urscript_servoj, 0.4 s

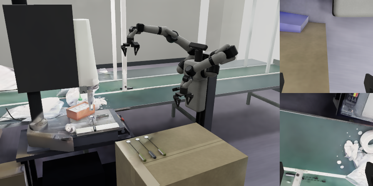R joints -130 24 -133 -36 67 -12 -99, 491 -281 485, 0 0 -100, 100 0 0, 89. L joints -116 62 -113 -130 36 42 -46, 306 164 176, -1 -1 -100, -100 2 1, 89. Torso joints 546. Base. Camera 1417 1421 867, -48 -81 -34, -86 51 0
servoj([-2.2751, 0.4183, -2.3256, -0.6219, 1.1724, -0.2140, -1.7342]) # right
rq_move(2) # right
servoj([-2.0286, 1.0823, -1.9730, -2.2673, 0.6347, 0.7247, -0.8093]) # left
rq_move(3) # left
set_torso([0.546])
set_base([0.000, 0.000, 0.0000])

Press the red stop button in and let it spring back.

set_base([0.019, -0.005, -0.0091])
